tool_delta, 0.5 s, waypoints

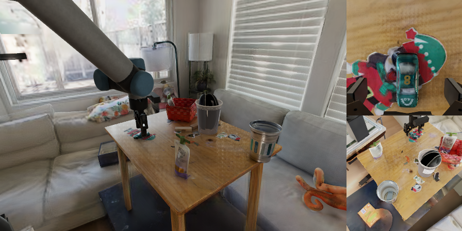R -147 371 727, 0 100 0, 40 0 -92, 85. Camera 398, -1 38 92, 100 2 0

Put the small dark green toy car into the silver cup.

R499502502500500500496
